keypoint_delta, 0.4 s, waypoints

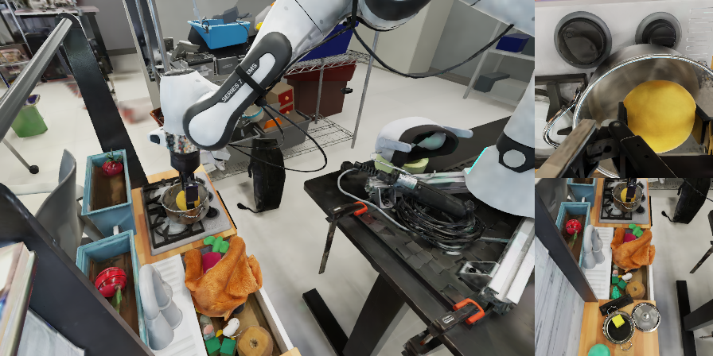R -221 509 547, -10 99 -9, 40 -4 -91, 57. Camera 589, 0 62 79, 100 0 0

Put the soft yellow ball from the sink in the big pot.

R496508500489499522504504490
